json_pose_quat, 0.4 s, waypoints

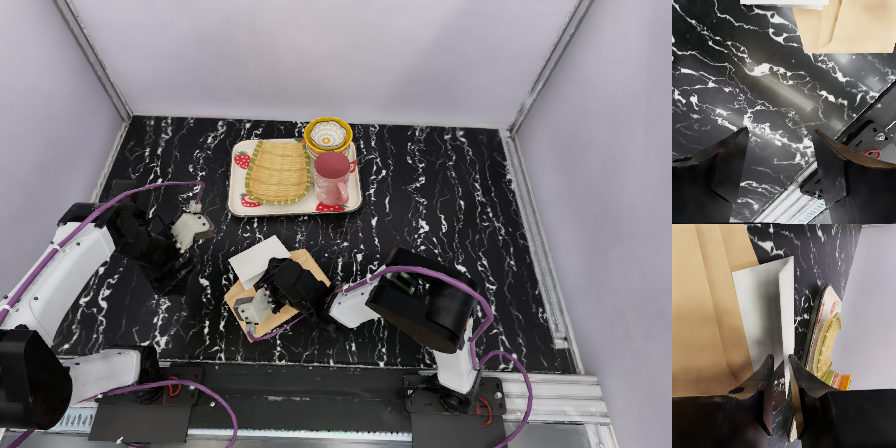R 259 85 34, 51 71 -49, 43 29 86, 14. L 194 267 101, 14 -36 -92, -79 -60 12, 64. Camera -128 -50 870, 52 -1 -86, 3 -100 2
{"right": {"position": [0.259, 0.085, 0.034], "rotation": [0.110, 0.340, 0.794, 0.491], "gripper": 0.014}, "left": {"position": [0.194, 0.267, 0.101], "rotation": [0.137, 0.884, -0.423, 0.143], "gripper": 0.064}}

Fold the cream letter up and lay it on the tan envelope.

{"right": {"position": [0.251, 0.090, 0.056], "rotation": [0.093, 0.324, 0.830, 0.444], "gripper": 0.000}, "left": {"position": [0.194, 0.267, 0.100]}}
